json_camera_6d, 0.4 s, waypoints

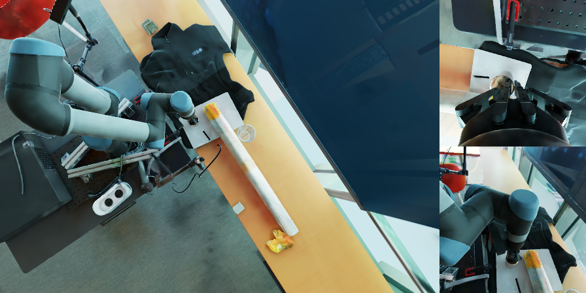R -148 -148 1207, -1 8 100, -67 -74 6, 8. Camera 1302, 0 -9 -100
{"arm": {"position": [-0.148, -0.148, 1.207], "rotation": [-0.747, 0.663, -0.060, -0.665, -0.744, 0.059], "gripper": 0.008}}

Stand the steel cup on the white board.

{"arm": {"position": [-0.146, -0.150, 1.206], "rotation": [-0.742, 0.668, -0.061, -0.670, -0.740, 0.059], "gripper": 0.000}}
